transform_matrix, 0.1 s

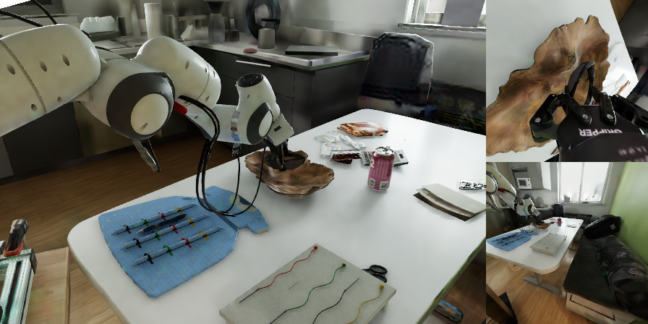R 780 443 57, 45 26 -86, 53 70 48, 59. Camera 277 -510 572, 32 84 -44, 93 -36 0
matrix: -0.721 0.530 0.447 0.780 0.670 0.697 0.256 0.443 -0.176 0.484 -0.857 0.057; gripper: 0.059

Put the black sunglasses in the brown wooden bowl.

matrix: -0.721 0.528 0.449 0.780 0.670 0.696 0.257 0.443 -0.177 0.486 -0.856 0.048; gripper: 0.019
